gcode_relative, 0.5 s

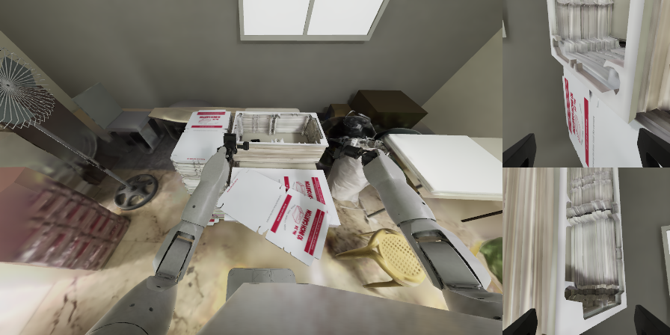R 762 -391 267, 75 57 -33, 42 -2 91, 69. L 798 182 277, 92 -6 -40, -39 2 -92, 69. Base. Camera 160 61 855, 60 1 -80, 1 -100 -1

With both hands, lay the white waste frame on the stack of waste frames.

T1 G91 G1 X-1.1 Y1.7 Z-1.3 A0.2 B0.1 C0.4 S70.4
T2 G91 G1 X-1.6 Y1.3 Z-6.9 A0.1 B0.8 C0.1 S70.0
